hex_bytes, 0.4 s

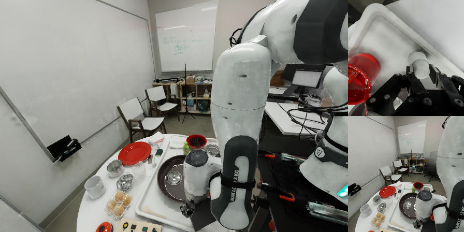R 47 630 279, 0 100 0, -94 0 -34, 36. Camera 694, -4 45 89, 100 8 0

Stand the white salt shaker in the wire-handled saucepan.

7A485E5AA800800800FFF
